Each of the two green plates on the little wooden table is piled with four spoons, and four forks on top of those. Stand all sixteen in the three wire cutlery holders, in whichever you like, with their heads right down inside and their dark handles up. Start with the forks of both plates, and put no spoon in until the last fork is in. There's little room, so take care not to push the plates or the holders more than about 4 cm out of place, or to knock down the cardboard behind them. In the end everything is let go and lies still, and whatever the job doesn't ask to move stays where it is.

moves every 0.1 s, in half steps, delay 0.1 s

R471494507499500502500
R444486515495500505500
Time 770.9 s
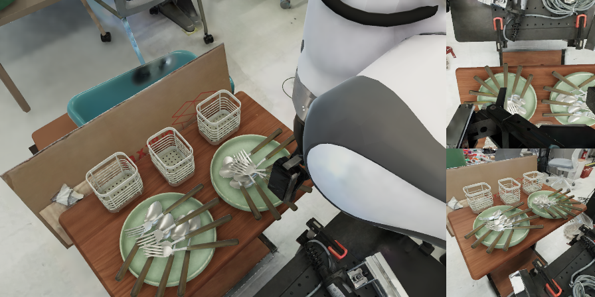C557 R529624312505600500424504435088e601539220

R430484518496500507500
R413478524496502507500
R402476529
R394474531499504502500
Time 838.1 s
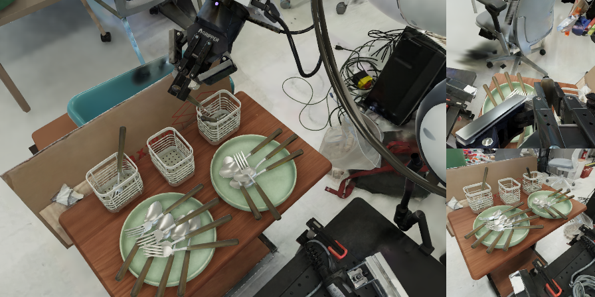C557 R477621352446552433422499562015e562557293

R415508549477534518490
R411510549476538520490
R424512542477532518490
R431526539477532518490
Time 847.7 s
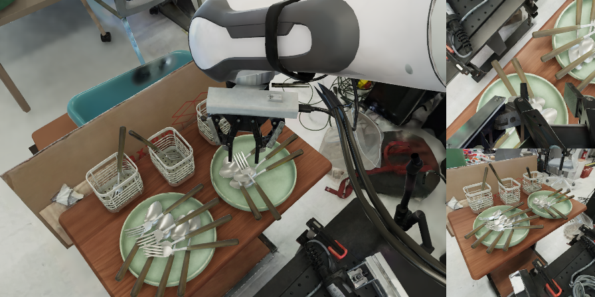C557 R509658341499594466400502506046e566543271

R562528459543460507500
R560528459541460507500
R557530462541458509500
R553534463542458511500
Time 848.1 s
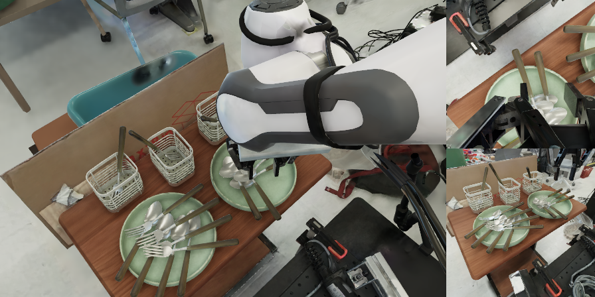C557 R519664337503599486401501486046e573538260

R544542469540458513500
R535544473536462514500
R523534482527470512500
R515530492519480510500
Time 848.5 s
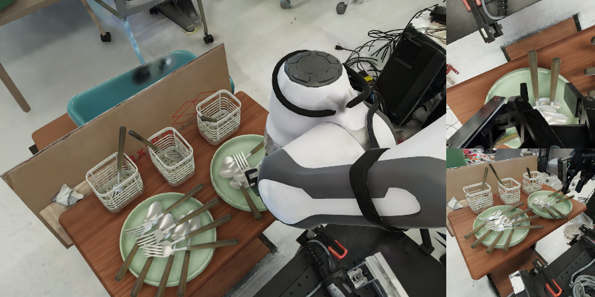C557 R526672331499600504406501467046e579536252

R507524504514486507500
R503522512512490506500
R500520516509492504500
R498520519507494503500
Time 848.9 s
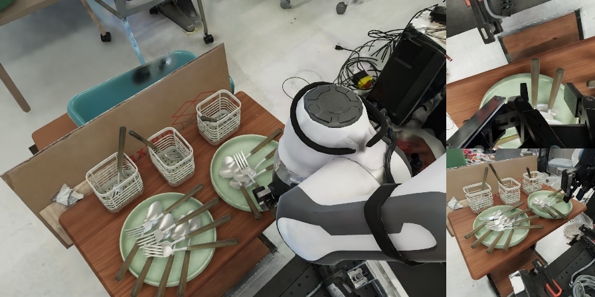C557 R527676329495599510408500460046e580535251

R499520521
R499522523
R499518523
R500518525
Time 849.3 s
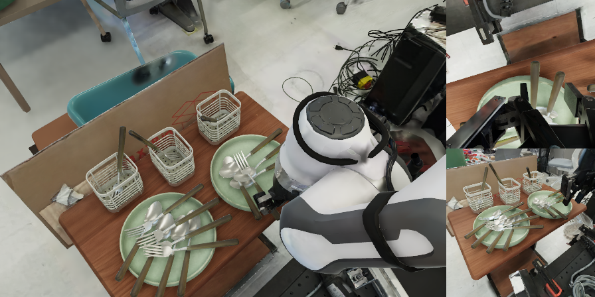C557 R527679328495599512409500459046e579536252

R498518525
R498514525
R497510523
R497506523
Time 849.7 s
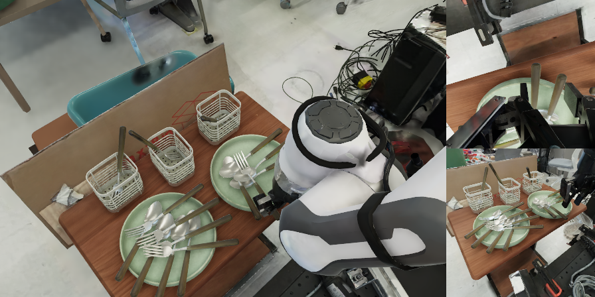C557 R527681328495599512409500459046e578536254

R498504525
R498502525
R498502525
R499502521
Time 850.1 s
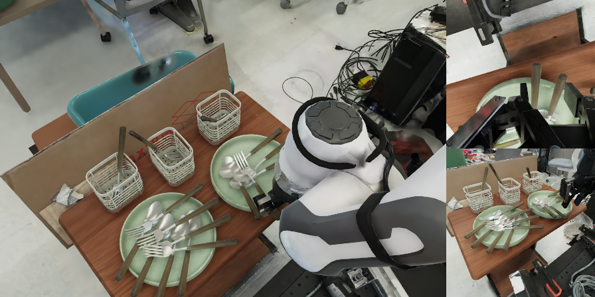C557 R527681329494599512409500459046e577536254

R498502517
R497502513
R496500507
R497500503
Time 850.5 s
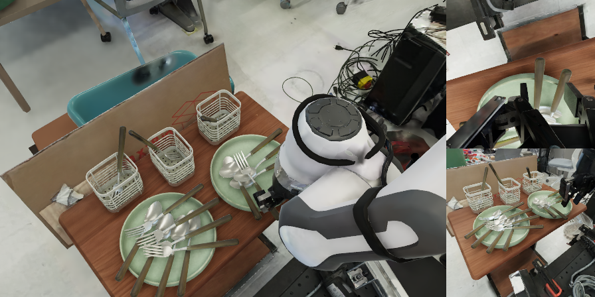C557 R527682331494599513409500458046e576536256

hold
hold
hold
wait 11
R499526496500500500482
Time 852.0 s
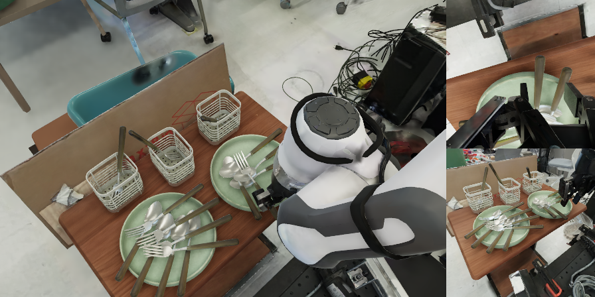C557 R527682332494599513409500458046e576537257

R499548494500500500482
R499562494500500500485
R499568496498500500495
R498564500
